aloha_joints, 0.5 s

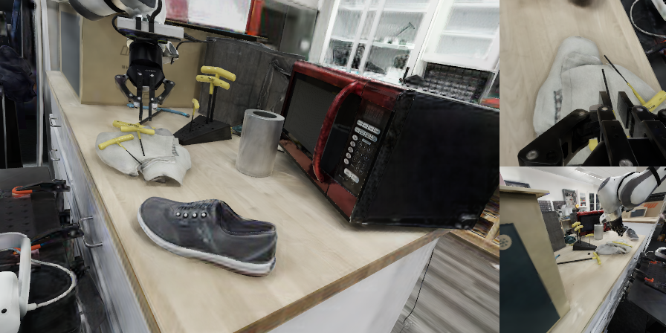R joints 5 -8 13 -143 -29 110 -39, 375 1 119, -16 -57 -81, -95 31 -2, 16. Camera 144 -657 307, 61 70 -38, 79 -59 18
[0.079, -0.148, 0.231, -2.492, -0.507, 1.923, -0.681, 0.18]

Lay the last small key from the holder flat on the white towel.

[0.070, -0.129, 0.204, -2.418, -0.341, 2.043, -0.392, 0.18]
